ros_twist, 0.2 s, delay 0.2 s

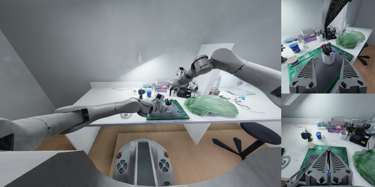R 406 -262 250, 65 11 -76, 14 -99 -2, 7. L 316 -196 127, 64 -58 -50, -67 -74 0, 118. Base. Camera -236 28 577, 87 -1 -50, -2 -100 0

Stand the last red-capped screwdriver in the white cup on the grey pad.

right_twist: {linear: {x: -0.036, y: 0.006, z: -0.131}, angular: {x: -0.02, y: 0.05, z: 0.02}}
right_gripper: {position: 0.000}
left_twist: {linear: {x: 0.000, y: 0.000, z: 0.000}, angular: {x: 0.00, y: 0.00, z: 0.00}}
left_gripper: {position: 0.118}
cmd_vel: {linear: {x: 0.000, y: 0.000}, angular: {z: 0.00}}
